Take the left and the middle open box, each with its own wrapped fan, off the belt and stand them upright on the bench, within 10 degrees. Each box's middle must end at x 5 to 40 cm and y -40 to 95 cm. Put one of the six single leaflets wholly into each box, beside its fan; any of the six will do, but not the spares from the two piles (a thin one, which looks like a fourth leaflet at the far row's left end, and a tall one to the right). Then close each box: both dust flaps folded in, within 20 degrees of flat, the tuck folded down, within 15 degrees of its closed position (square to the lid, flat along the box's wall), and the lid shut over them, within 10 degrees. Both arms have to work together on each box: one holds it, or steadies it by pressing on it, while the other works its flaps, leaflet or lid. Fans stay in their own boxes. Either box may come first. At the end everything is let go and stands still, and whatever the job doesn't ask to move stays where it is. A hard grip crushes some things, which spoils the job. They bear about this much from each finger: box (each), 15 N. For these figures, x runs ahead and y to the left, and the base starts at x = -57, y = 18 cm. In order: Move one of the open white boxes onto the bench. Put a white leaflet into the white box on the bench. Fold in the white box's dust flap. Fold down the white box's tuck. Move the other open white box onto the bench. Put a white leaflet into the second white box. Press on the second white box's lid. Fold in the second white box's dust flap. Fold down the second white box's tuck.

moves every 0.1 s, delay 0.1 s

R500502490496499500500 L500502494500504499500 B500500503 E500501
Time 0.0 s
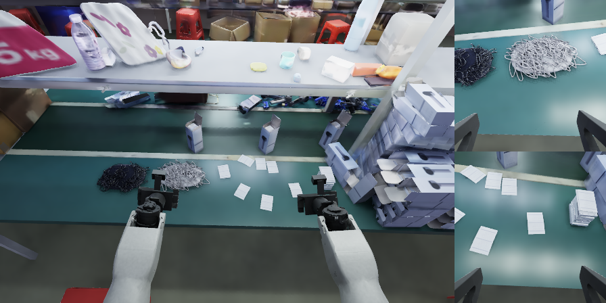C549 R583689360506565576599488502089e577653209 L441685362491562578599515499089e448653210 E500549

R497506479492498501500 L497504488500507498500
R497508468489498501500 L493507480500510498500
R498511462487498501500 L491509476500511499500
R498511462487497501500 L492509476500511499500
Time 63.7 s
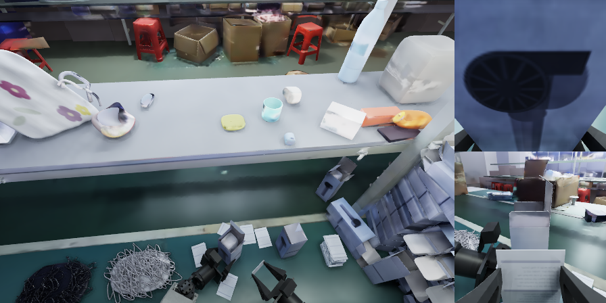C549 R531702299429500571571500571052e628638193 L508737319567530567571500429068e452654198 E500549

R495495501
R496496500
R497496500
R497496500
R497496500
R498497500
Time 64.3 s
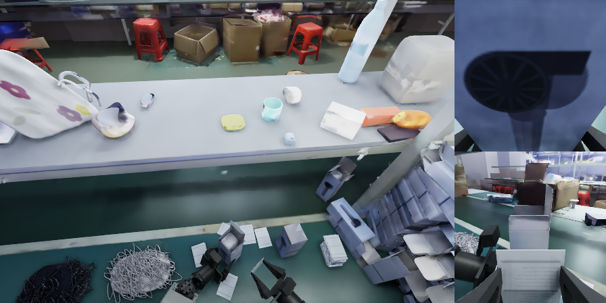C549 R530701299430499571571500570052e627639194 L508737319567530567571500429068e452654198 E500549

R499498500
R499498500
R500498500
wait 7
R496491501503500499500
R493483503507500498500
R488470505513501498500
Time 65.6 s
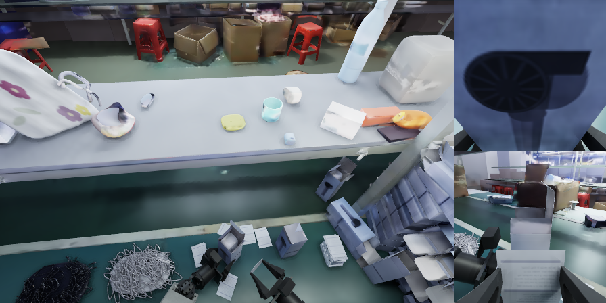C549 R528699299429497570571496571052e626639193 L508737319567530567571500429068e452654198 E500549

R485461507517502498500
R482456507519502498500
R481457506519502497500
R482465508517502497500e481508495
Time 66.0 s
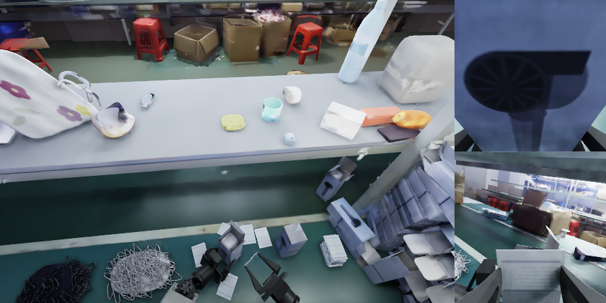C549 R522683301430482569571474565052e623641192 L508737319567530567571500429068e452654198 E500549

R482471509515502498500
R481484510512503499500
R481495511509502500500
R487508511504502499500
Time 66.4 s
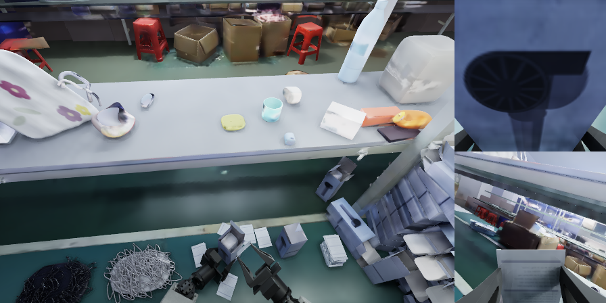C549 R516677304432471567573461557052e615644192 L508737319567530567571500429068e452654198 E500549

R491511510
R494514507500500499500e496502514
R496517505499500498500e499501514
R498517506498500498500
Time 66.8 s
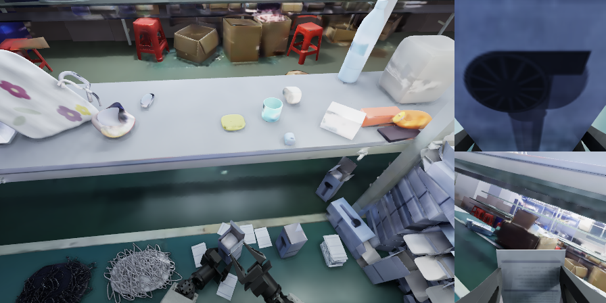C549 R510683306432472567572461557052e610647195 L508737319567530567571500429068e452654198 E500549

R500515508497500499500
R500510508492499502500
R501505509488497506500
R501500510486496508500e514495514
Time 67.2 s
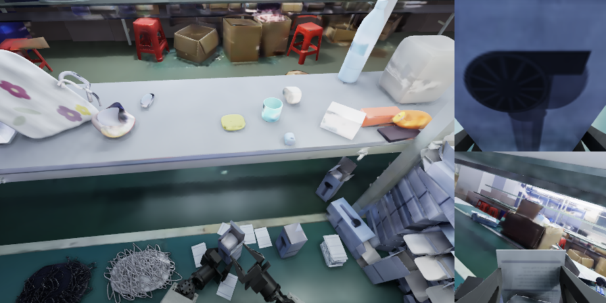C549 R512688309432477569573467560052e610647198 L508737319567530567571500429068e452654198 E500549

R502500510485496507500e515494514
R506501512484497505500
R505502512483497505500 L500498501
R503500510487498504500
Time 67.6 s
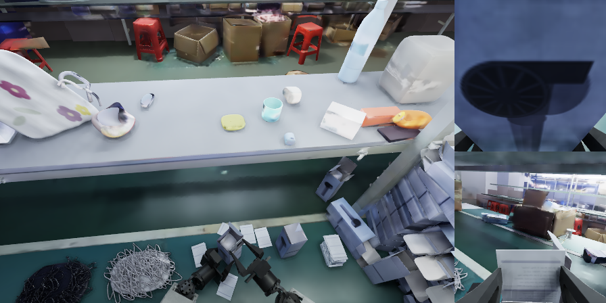C549 R513690313431488571572494569052e615646202 L508737319567530567571500429068e452654198 E500549

R501499508491498502500
R500499504496499501514
R500499502499500500509
hold
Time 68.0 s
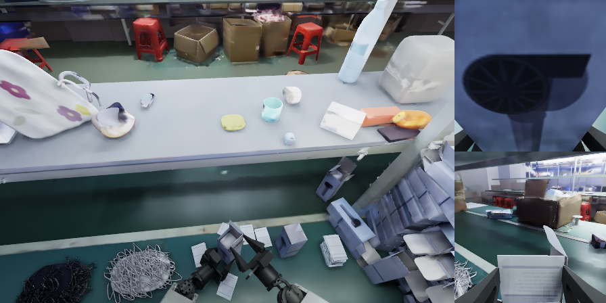C549 R513690315430492571571501570061e617645204 L508737319567530568571500430068e452654198 E500549

hold
hold
hold
R504498497497501498505
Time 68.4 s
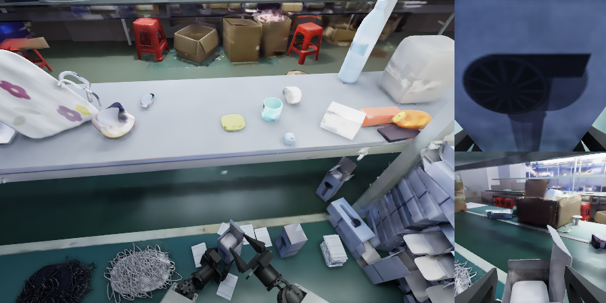C549 R513690315430492571571501570061e617645203 L508737319567530568571500430068e452654198 E500549

R508498494494503496505
R514499489490506493513
R518502486486509491511
R512501489491505494506
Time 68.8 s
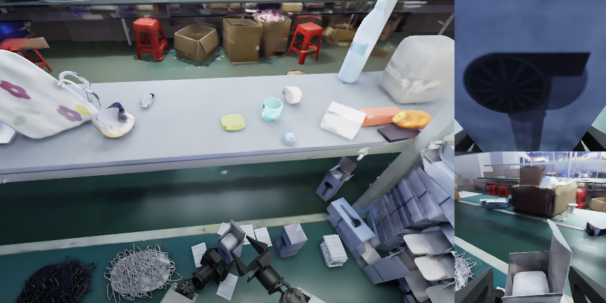C549 R517691312436508576577503564073e621643200 L508737319568531567570500429068e452654198 E500549

R509501495491505494506
R510505501488508492505
R510502502486509491507
R508502500487508492505
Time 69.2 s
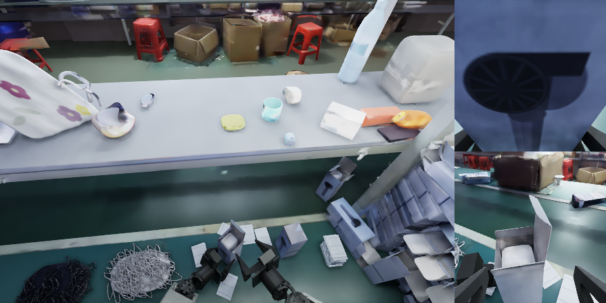C549 R521693311446528579583502556079e624641196 L508737319567531567571500429068e452654198 E500549

R505502499492505495500e495500492
R504501499493504496506e493501493
R504503499491506495506
R505503499490507494500
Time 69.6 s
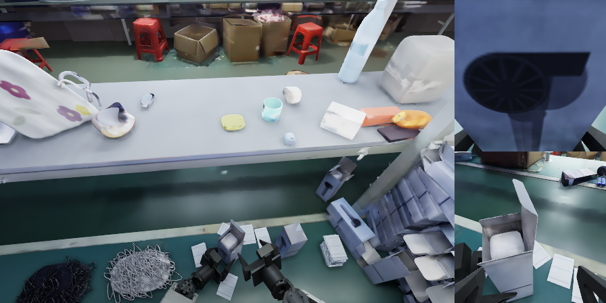C549 R525696311455543579587501549086e622642194 L508737319567530567571500429068e452654198 E500549

R502499501495504497500
R502499501496503498500
R504501501494504497500
R504500501495503497500
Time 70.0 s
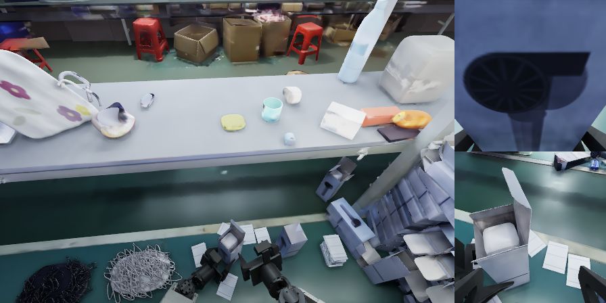C549 R526697312463552577590500543086e620642193 L508737319567530567571500429068e452654198 E500549

R499497500
R499497500
hold
hold
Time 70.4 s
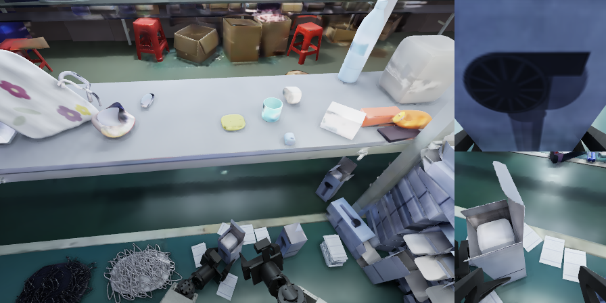C549 R526696312464553577590500543086e619643194 L508737319567530567571500429067e452654198 E500549

R497500504
R494500508
R488499514
R485498520
R483498523
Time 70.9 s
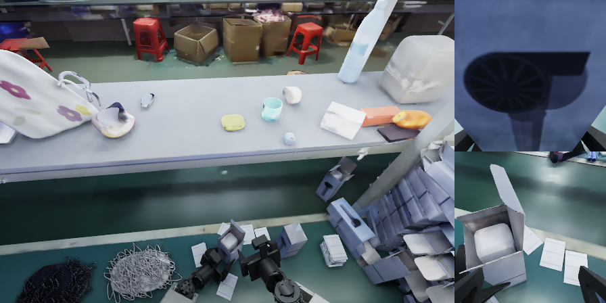C549 R524697315465553577591500542086e616645196 L508737319567530568571500430068e452654198 E500549

R481497522
R482491519
R484485516
R485483515
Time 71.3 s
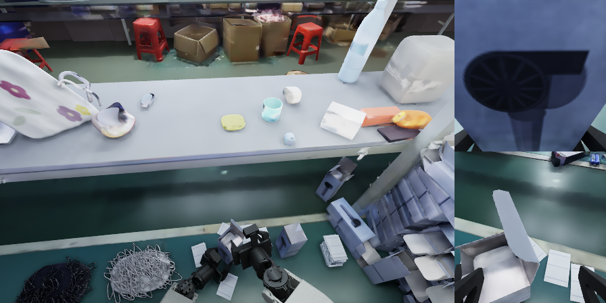C549 R517696323465554577591500542086e609648202 L508737319567530568571500429068e452654198 E500549

R485482516
R488493512
R492503508
R498512501
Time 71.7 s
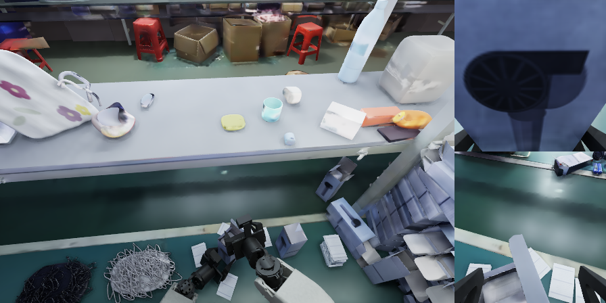C549 R513692329464552577591500542086e605650206 L508737319567530568571500429068e452654198 E500549

R502516496
R504514494
R505514492 L501498500
R504511493 L501498501
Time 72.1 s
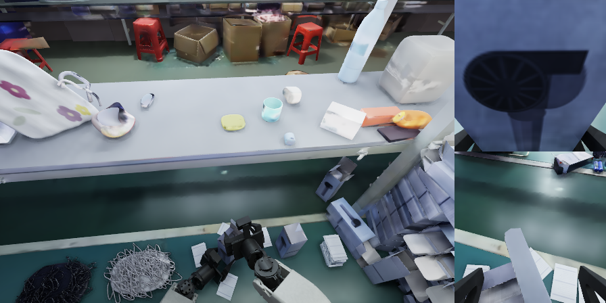C549 R513697328464552578591501541086e605650206 L508737319567531568571500429068e452654198 E500549

R503507495 L501498501
R500497496500497500500
R496489495500495500500
R492480492501491500500e511495500
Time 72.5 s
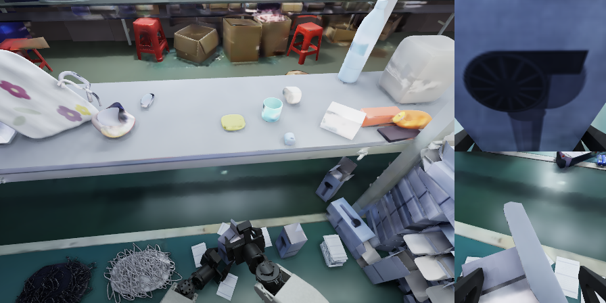C549 R513699325462553576590501544086e606649205 L508737319567530568571500429068e452654198 E500549

R487474489501489500500
R483478485500488500500
R481485483500487500500
R482495482501488500500
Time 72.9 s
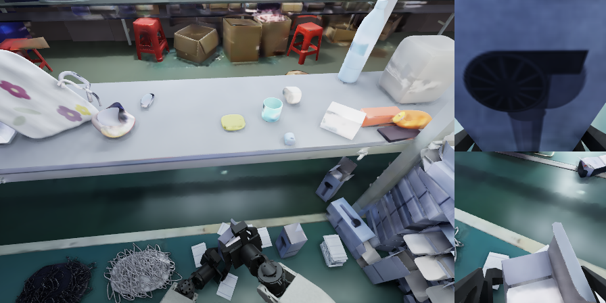C549 R506691319449552568581502559086e611648206 L508737319567530568571501429068e452654198 E500549

R485503482501489499500
R488510483500491499500
R490515486500492500500
R495515492501495500500
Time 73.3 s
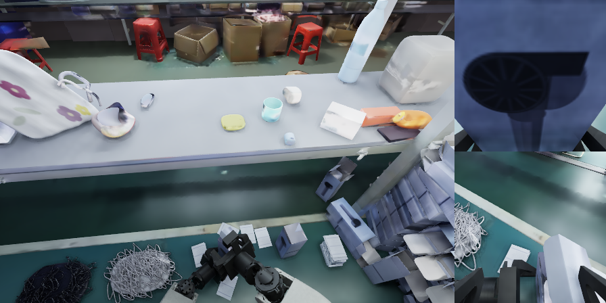C549 R500693312441552562573502568087e613647208 L508737319567530568571500429068e453654198 E500549

R498514496
R499510499
R498506499
R499499501
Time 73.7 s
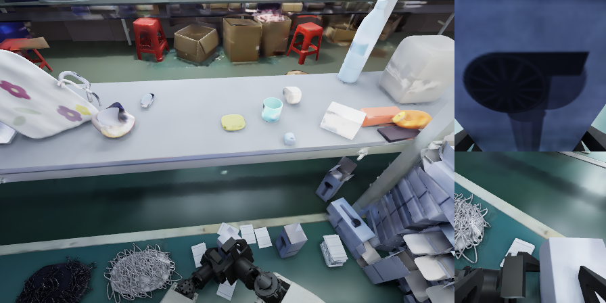C549 R500700310440553560571500570087e613647208 L508737319567530568571500429068e453654198 E500549

R500493502
R505490507
R510489512
R515493518
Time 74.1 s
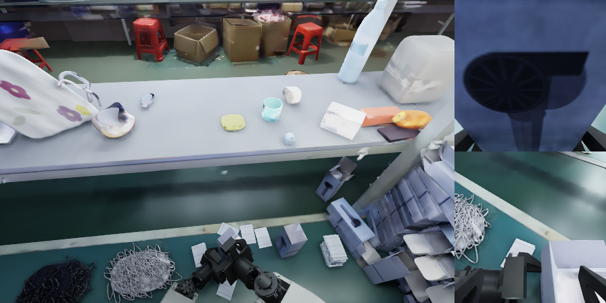C549 R499698310439552559570501571087e614647209 L508737319567530568571500429068e453654198 E500549

R520496522
R518497521
R511499512
R506503507
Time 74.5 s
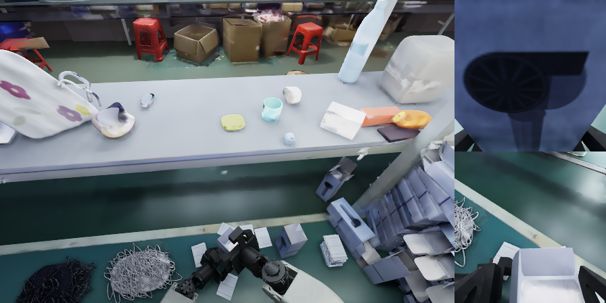C549 R505697318440552560571500571087e616646212 L508737319567530568571500429068e453654198 E500549

R505506506
R505508506
R503505505
R501502504
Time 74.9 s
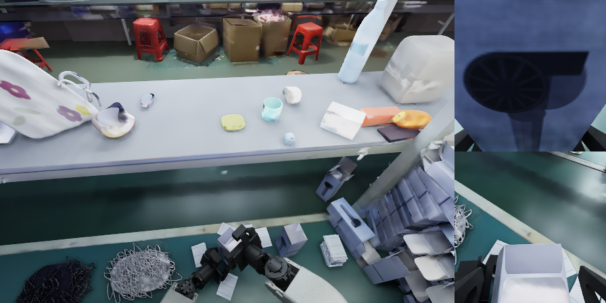C549 R508700320440553560571500571087e616646213 L508737319567530568571500429068e453654198 E500549

R500503502
R500504501
R500504500500499500495
R499502500500499500495
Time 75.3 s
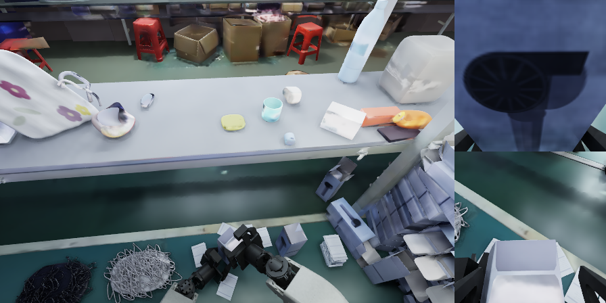C549 R509702321440553560571500570086e616646214 L508737319567530568571500429068e453654198 E500549

R499501500500500500495e495501497
R499501500500500500495e495501496
R497501498499500501495
R499500499500500501495
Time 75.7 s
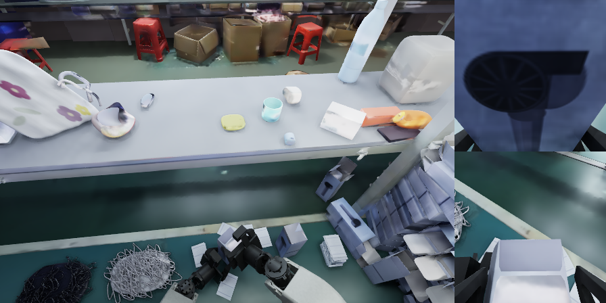C549 R508703320440553560570500571079e615646213 L508737319567531568571500429068e453654198 E500549

R500499500500500500495
R500499500500500500495
R500498500500499500495
R500498500500499500495
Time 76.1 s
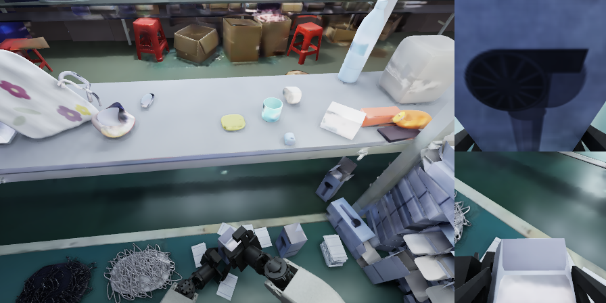C549 R508703320439553560570501571071e615646213 L508737319567531568571500429068e453654198 E500549

R500498500500500500495
R500499499500500500495
R500499499500500500495
R500499500500500500495
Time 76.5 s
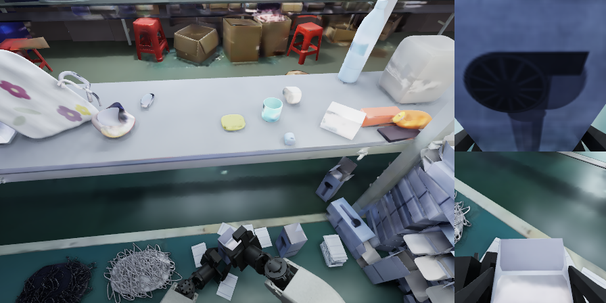C549 R508703320439553560570501571065e615646213 L508737319567531568571500429068e453654198 E500549

R500498500500500500495
R500498500500500500495
R500499500500500500495
R500499500500500500508
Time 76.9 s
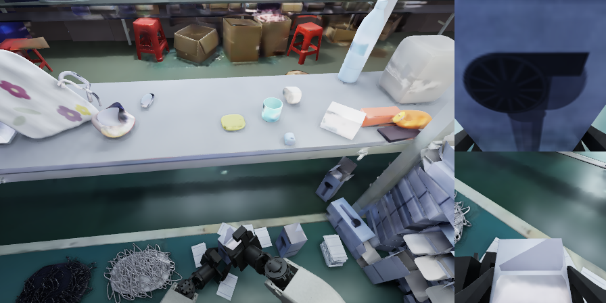C549 R508703321439553560570501571064e615646213 L508737319567531568571500429068e453654198 E500549

hold
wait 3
R500498500
hold
R500499500500500500516 L500499499500500500517
